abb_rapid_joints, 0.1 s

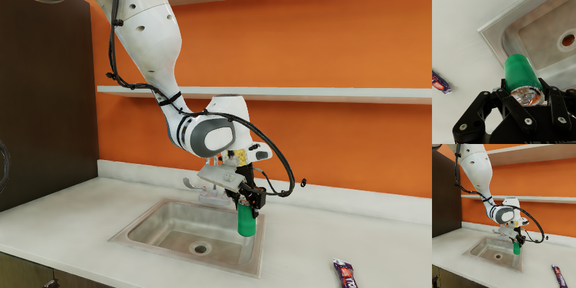R joints -9 16 -21 -133 16 166 -15, 503 -314 242, 24 -16 -96, 51 86 -2, 58. Camera -90 -372 538, 95 26 -16, 27 -96 3
MoveAbsJ [-9.1,16.4,-21.0,-133.5,15.8,165.9,-14.9], vmax, fine, tool0;
g_MoveTo 58.2;

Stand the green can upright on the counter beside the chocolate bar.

MoveAbsJ [-16.9,21.5,-21.2,-125.4,20.4,160.7,-17.6], vmax, fine, tool0;
g_MoveTo 18.9;
